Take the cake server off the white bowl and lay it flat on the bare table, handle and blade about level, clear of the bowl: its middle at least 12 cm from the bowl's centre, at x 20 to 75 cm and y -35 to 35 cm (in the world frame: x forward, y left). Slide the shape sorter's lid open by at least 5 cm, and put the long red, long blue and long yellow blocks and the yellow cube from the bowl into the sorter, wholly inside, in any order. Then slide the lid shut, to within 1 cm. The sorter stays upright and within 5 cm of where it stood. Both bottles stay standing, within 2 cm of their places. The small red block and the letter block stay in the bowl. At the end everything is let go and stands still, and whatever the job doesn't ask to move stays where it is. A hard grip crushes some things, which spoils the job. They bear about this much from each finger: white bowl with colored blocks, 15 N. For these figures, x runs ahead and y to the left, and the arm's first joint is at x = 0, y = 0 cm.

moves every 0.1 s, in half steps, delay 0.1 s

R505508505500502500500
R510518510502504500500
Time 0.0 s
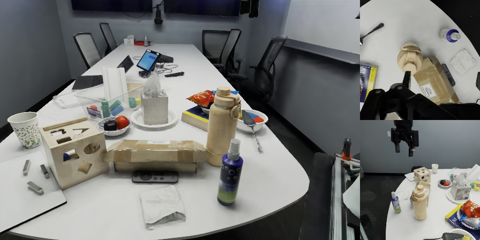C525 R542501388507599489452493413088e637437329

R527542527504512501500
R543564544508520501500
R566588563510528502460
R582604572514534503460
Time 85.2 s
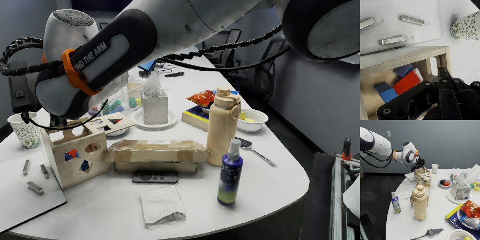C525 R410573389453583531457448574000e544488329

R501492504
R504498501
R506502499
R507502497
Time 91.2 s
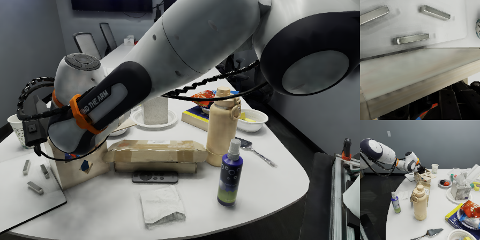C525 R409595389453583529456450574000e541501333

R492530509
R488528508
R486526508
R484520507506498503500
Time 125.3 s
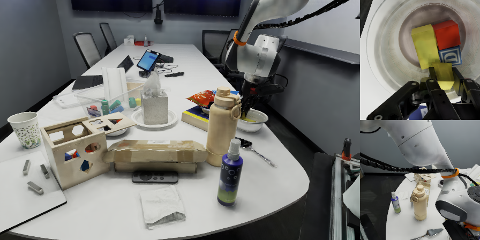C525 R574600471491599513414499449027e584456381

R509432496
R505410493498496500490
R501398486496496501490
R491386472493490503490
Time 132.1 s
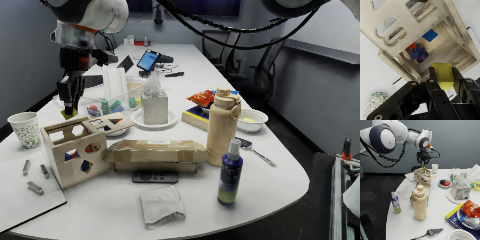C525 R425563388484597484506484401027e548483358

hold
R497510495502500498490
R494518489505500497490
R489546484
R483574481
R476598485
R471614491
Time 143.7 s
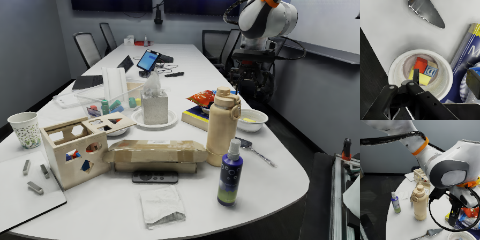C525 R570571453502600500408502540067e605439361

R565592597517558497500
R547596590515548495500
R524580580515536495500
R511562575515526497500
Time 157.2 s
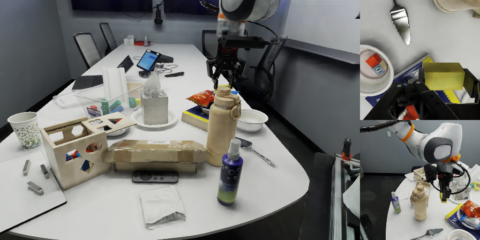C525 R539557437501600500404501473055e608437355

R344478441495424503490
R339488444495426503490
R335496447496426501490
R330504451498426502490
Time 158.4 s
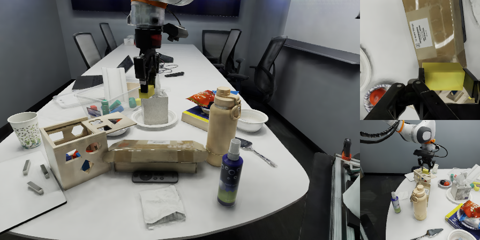C525 R475551404498600494480493402054e578448354

R311544453492428509490
R313550455492428509490
R315556458492430511490
R332562465492440509490
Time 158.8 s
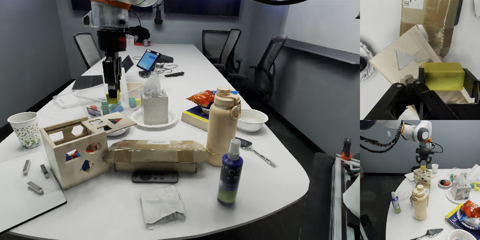C525 R453552395498600492515492401054e563461356

R351566473492448509490
R383566485493460507490
R410564494495470507490
R439554501495482507490
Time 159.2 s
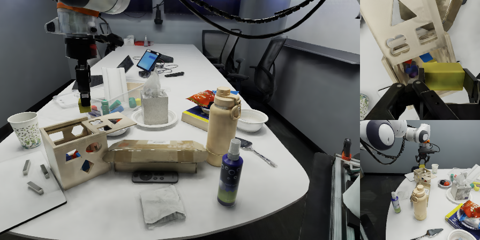C525 R436557389498599489538491408054e551478359

R458542505497488506490
R471530503497492506490
R478524500495492503490
R482524499495494503490
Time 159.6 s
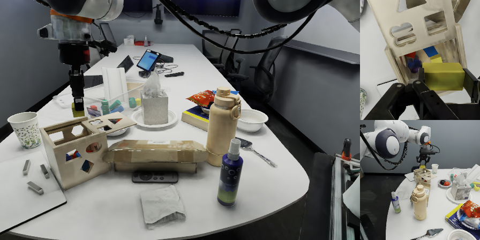C525 R431560390497599489541491409054e547487361

R484528499495494503490
R486528499497496504490
R488522500
R490510498
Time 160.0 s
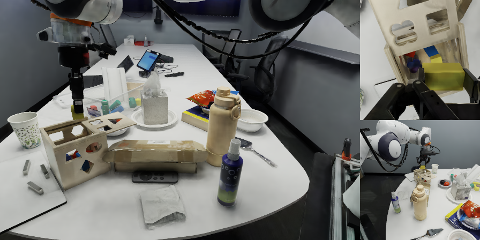C525 R430563390497599487543490410054e546490362

R490498498
R494494499
R496494499
hold
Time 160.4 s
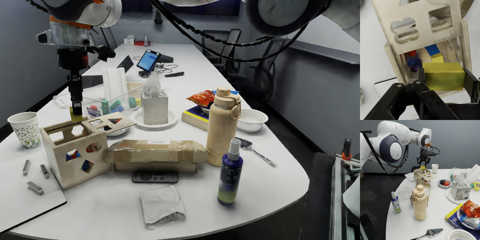C525 R429563390496599487544490411054e546492362

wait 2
R505500497
R505500497
R505500497
R504500499
R504500499
R504500499
R504498499
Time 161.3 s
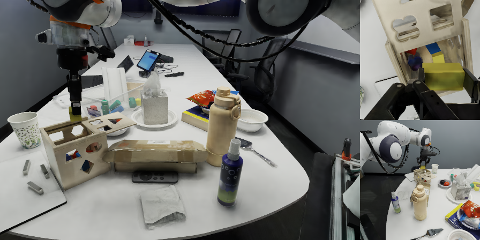C525 R429563389496599487544490411054e546492362

R504496499
R504496499
R502496498
hold
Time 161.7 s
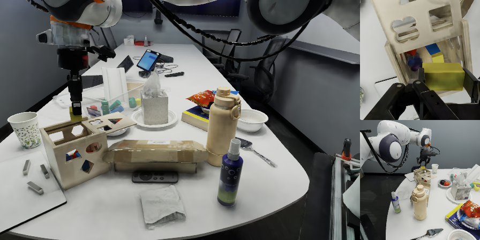C525 R429563389496599487544490411054e546491362

hold
hold
hold
hold
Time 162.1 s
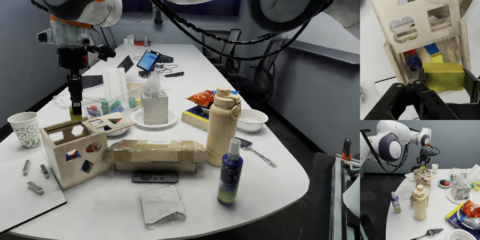C525 R429563389496599487544490411054e546491362

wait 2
R500502502500496500490
R500506502498492502490
R500512500495482503490
R502518498493474505490
R501536496493476505490
R497552493493482503490
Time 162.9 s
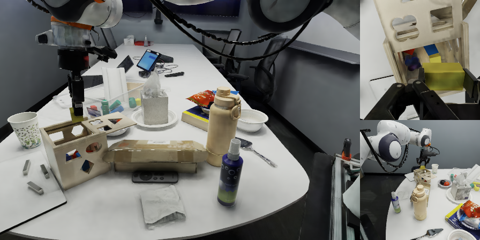C525 R430564389496599486551490415054e546491362

R494574489495490503490
R491590484495494503490
R491584484495496503490
R492572486
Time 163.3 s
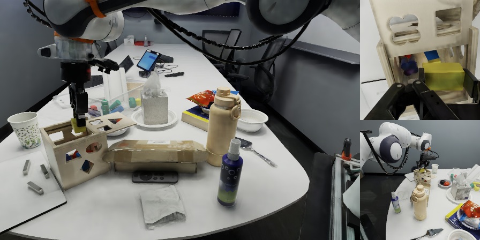C525 R430574388496599484556489418054e546492362

R491544492
R491520494
R491508496
R491502496
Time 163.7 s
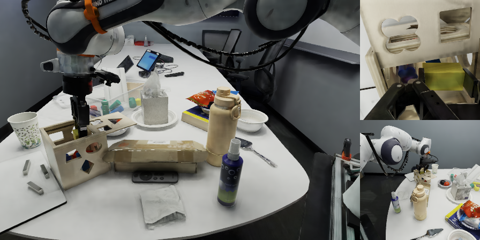C525 R430580387497599484556488418054e545494362

R491504496
R491504496
R492504499
R494504501
R493504503
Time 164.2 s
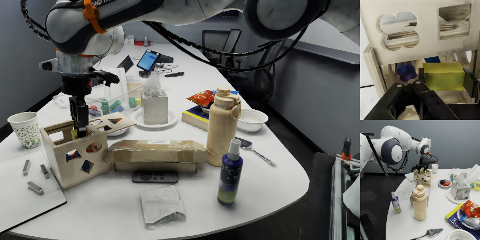C525 R430580386496599483557488418054e545494362

R495502505
R495502505
R495500503
hold
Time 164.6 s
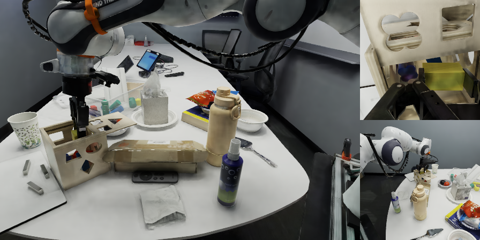C525 R429581386495598483557488418054e545495363

hold
hold
hold
R504500499
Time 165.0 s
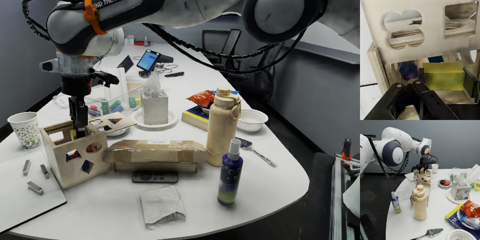C525 R428581386495598483557489418054e545496363

R504500499
R504500499
R504500499
R504500499
R503506496
R503512496
R501522494
R499530494
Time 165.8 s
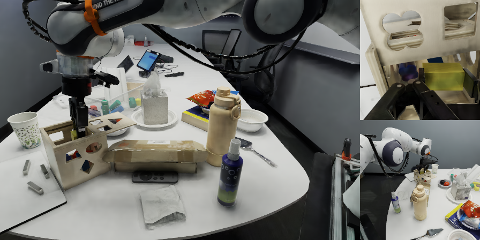C525 R429582386495598482557488418054e545496363

R497530493
R495528495
R492518497
R490510500
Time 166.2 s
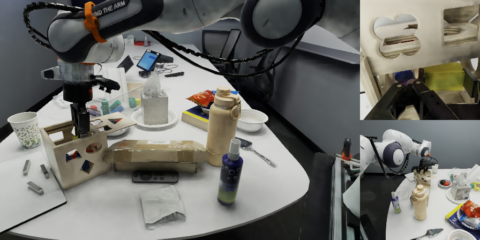C525 R430586385497598482557486419054e544498363

R490504500
R487502502
R489502502
R489502502
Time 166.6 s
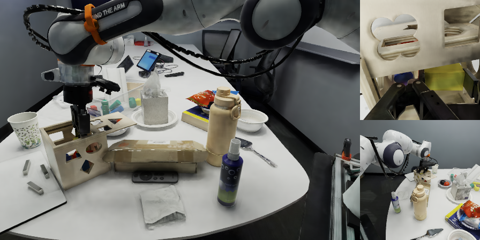C525 R430586385497598482557487419054e544498363

R492502501
R496502499
hold
hold
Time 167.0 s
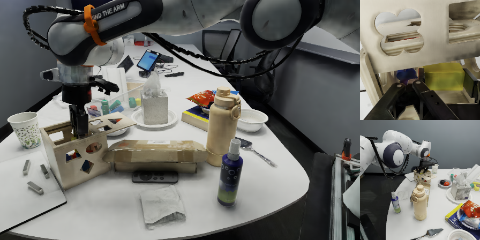C525 R428586385495598483557488419054e544498362

hold
hold
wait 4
R502498500500500498514
R502498500500500498508
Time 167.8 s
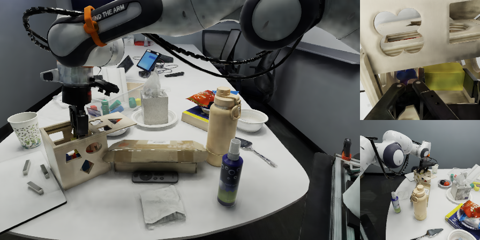C525 R428587385495598483557488419054e544498362

R502498500500500498508
hold
hold
hold
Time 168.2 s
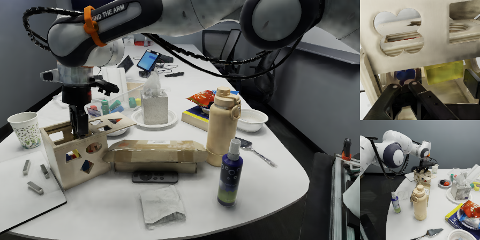C525 R428587385495598483557488419062e544498362

hold
hold
hold
hold
hold
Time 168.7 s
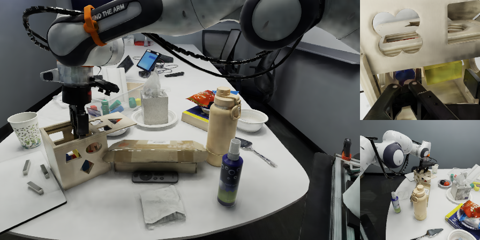C525 R429587385496598482557488419062e544498362

hold
R499502504
R499504504
R499504504
R499504504
R499502504
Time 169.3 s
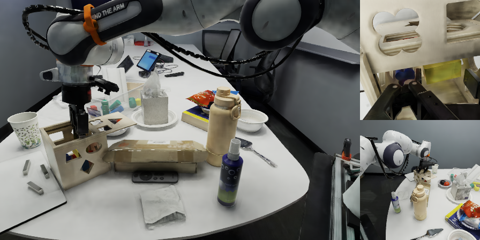C525 R429586385496598482557487419062e544499362

hold
hold
hold
hold
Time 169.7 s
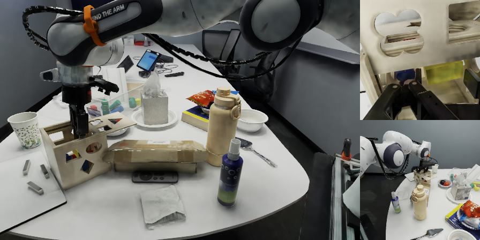C525 R429586385496598483557488418062e544499362

hold
R502486502
R501470504
R502440509
R506414513
R513412519500508500460
R520416522500516498460
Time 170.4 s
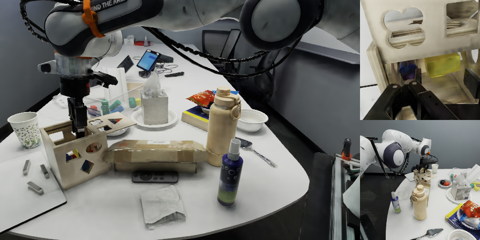C525 R428580387496599483556489418061e544498363

R532442526503534494460
R544466528503546492460
R556484529502560490460
R559490531504566491470
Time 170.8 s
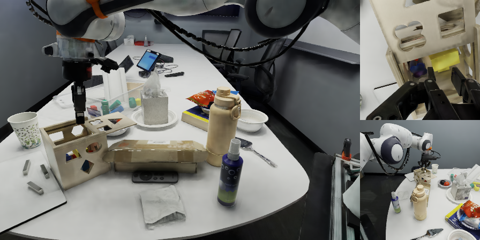C525 R430571392495599486541490409025e546492363

R562490530503572492479
R562488528503574494490
R565486524503574496500
R565486522502576498500
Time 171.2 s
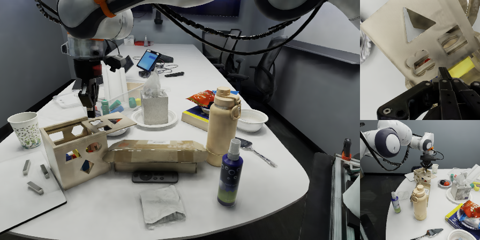C525 R435571400496600492506493400000e549485362

R565486520500576500500
R565486520500576502500
R565488520499576504500
R565488520499576506500
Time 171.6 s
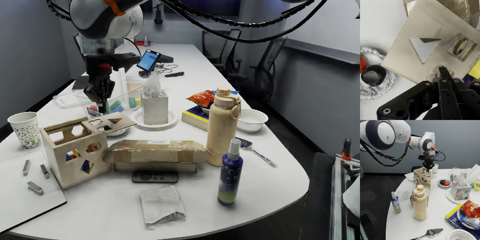C525 R441570406496600498469497405000e552477360

R571490523499574506500
R575490524499572508500
R587496534497556508500
R598500542497542508500
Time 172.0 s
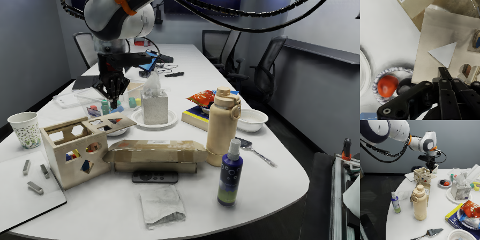C525 R449569414495600503437499423000e555471358

R593520537495526507500
R582538527493514507500
R555560502493508507500
R531576485493502507500
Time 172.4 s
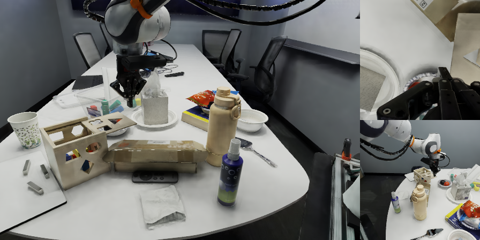C525 R459572423495600505426500433000e558467359

R494562456495498507500
R463544438495496507500
R439526424495498507500
R422510416497500508500
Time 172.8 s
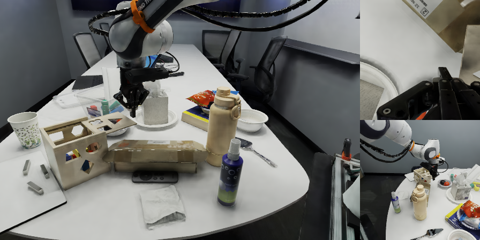C525 R460581420495600504426499433000e557469359

R412504417497500506500
R410504416497500506500
R422508429
R434508439
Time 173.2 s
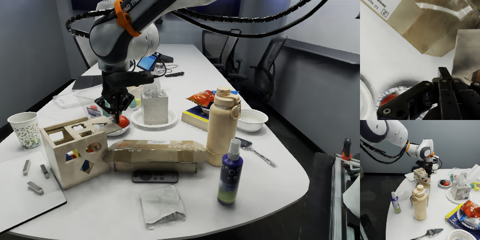C525 R448580408493600504426497432000e553472355

R451510456
R461508466
R477508480
R486506485
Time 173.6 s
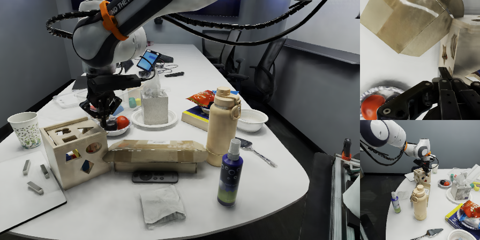C525 R440581401492600504426497432000e550477353

R494506491
R498504491
R499504492
R501504492
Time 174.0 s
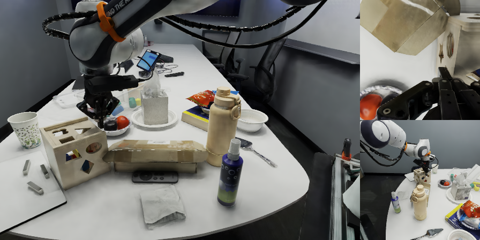C525 R439581401492600504426497432000e550478353

R501504492
R501504494
R501502496
hold
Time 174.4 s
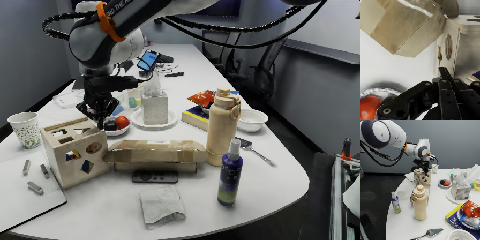C525 R439582400492600503426496433000e550478354

hold
R509488506
R518478513
R521446518
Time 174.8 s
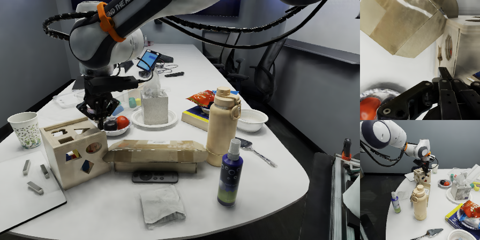C525 R439582400492600502426496433000e550478354

R525416517
R517378505
R511354496
R503344486500498498540
